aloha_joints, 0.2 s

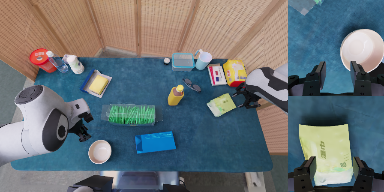R joints -35 29 11 -106 0 130 -3, 571 -493 116, -4 12 -99, -92 -39 -1, 50. L joints 20 -25 -16 -161 -17 126 21, 310 252 177, -16 -13 -98, -74 -64 20, 34. Camera 252 -10 841, 37 3 -93, 11 -99 1
[0.348, -0.444, -0.287, -2.813, -0.293, 2.192, 0.361, 0.40, -0.614, 0.498, 0.201, -1.853, 0.000, 2.261, -0.047, 0.59]

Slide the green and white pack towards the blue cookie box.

[0.348, -0.444, -0.287, -2.813, -0.293, 2.192, 0.361, 0.40, -0.611, 0.639, 0.181, -1.644, -0.026, 2.164, -0.071, 0.59]
